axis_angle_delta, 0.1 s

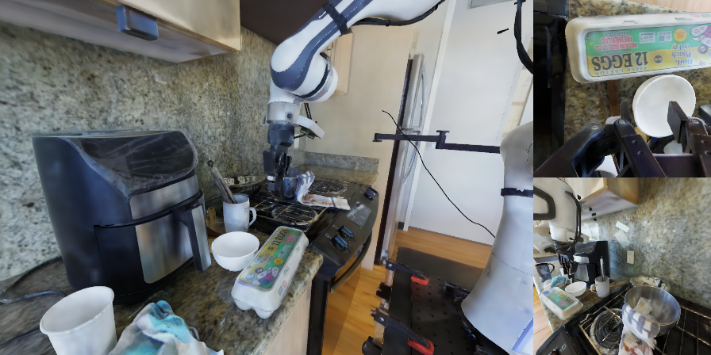R 504 40 208, -5 24 -97, -9 97 24, 40. Camera 218 524 385, 53 -81 -26, -84 -55 1

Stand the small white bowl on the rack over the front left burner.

position: 2.5 1.3 -3.8; rotation: -0.14 -0.14 -0.98 2.7; gripper: 4.0
